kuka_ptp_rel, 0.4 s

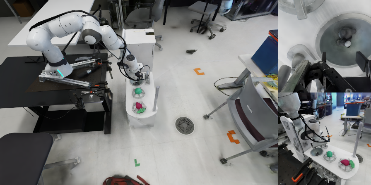R joints 3 73 8 -92 20 174 -74, 624 122 67, 15 19 -97, -86 52 -3, 59. Camera 621 -861 1137, 1 60 -80, 100 -3 -1

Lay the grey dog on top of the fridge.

PTP_REL {A1 3.97, A2 -0.06, A3 -2.66, A4 0.36, A5 -0.09, A6 -1.65, A7 2.31}
GRIP(59.1)
